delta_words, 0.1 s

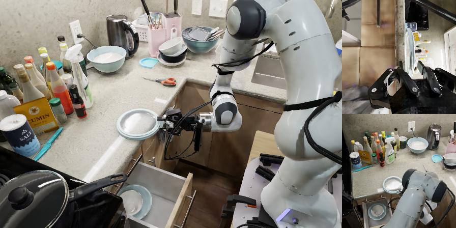R -49 669 727, -100 1 -2, -1 -100 1, 45. Camera 674, 0 65 76, 100 0 0

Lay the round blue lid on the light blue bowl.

R up 4 near 1 ccw 1 close 1
